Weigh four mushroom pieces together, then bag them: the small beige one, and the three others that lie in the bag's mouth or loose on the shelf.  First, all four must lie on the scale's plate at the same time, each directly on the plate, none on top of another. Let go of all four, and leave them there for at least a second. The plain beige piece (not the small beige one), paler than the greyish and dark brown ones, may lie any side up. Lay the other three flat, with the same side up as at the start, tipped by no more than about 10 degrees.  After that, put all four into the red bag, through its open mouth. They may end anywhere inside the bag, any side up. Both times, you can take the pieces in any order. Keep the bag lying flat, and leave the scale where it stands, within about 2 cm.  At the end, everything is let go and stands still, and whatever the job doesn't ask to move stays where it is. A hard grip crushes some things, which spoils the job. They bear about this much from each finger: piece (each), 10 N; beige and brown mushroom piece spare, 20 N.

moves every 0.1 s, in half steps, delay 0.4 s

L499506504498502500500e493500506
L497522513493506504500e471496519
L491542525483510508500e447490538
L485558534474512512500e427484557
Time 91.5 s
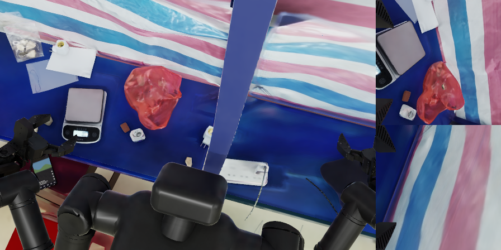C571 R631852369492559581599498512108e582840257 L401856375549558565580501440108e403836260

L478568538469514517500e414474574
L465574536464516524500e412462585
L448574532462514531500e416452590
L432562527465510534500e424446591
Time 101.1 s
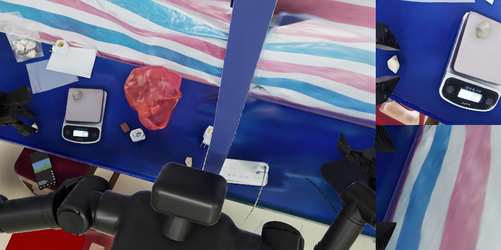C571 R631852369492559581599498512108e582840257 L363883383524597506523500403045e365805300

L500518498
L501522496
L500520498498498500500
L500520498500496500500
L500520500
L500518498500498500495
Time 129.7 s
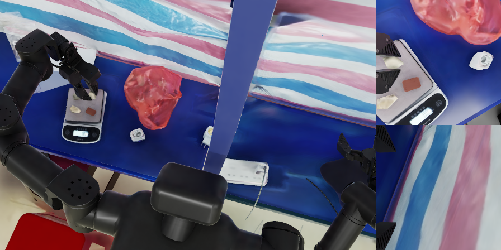C571 R631852369492559581599498512108e582840257 L414874407518597484434500425020e381790346

hold
hold
hold
hold
hold
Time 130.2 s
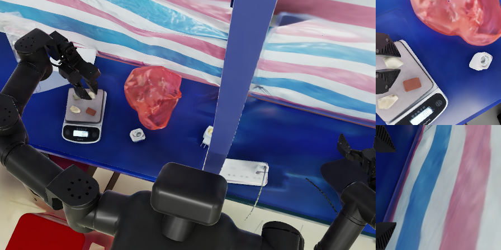C571 R631852369492559581599498512108e582840257 L413874407518597484434500425020e381790346

L511500502e502500502
L538504506500496498500e508502508
L578508509499494496500e516504515
L609514511499494496500e524504523
L626514507499494496500e530504526
L633514499499492496500e533502528
L631514489500490498500e533500528
L620516479500492502500e533500528
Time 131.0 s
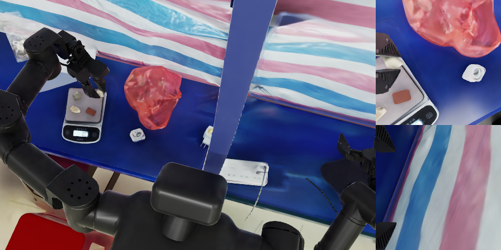C571 R631852369492559581599498512108e582840257 L427875409521597485439501421020e383791349

L605514475501494504500e532500526
L586512473499496504500e529498522
L562510476499498504500e524498517
L535506484e512498510
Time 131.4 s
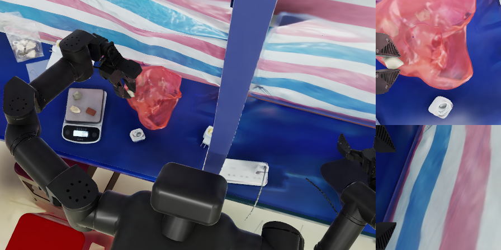C571 R631852369492559581599498512108e582840257 L452878409523596487445502416020e390791354

L512504491e502498502
hold
hold
hold
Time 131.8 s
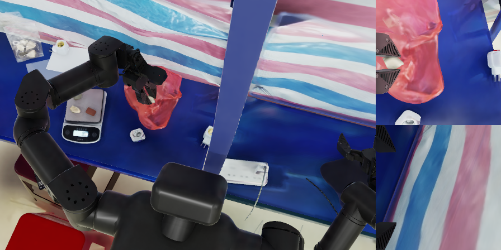C571 R631852369492559581599498512108e582840257 L466880404521597487447500415020e395791358

hold
L500510500
L500518500500498500500
L500526498
L499526496
L499526496
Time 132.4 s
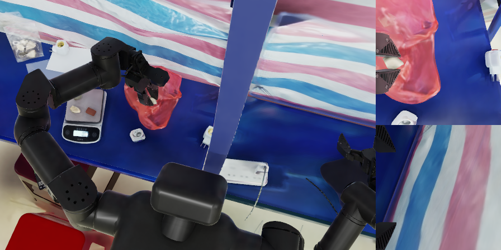C571 R631852369492559581599498512108e582840257 L466880404521597487447500415020e395791358

L498526498
L501522496
L503520493
L506514489
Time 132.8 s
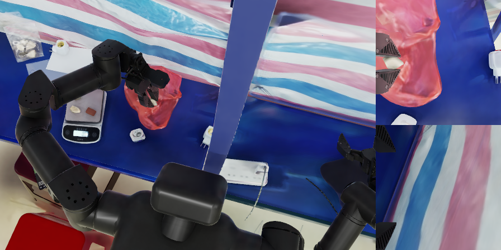C571 R631852369492559581599498512108e582840257 L466885404521597487448500415020e396792358

L507510484
L506504489500500500507
L499504494500500500507
L498490498500500500505
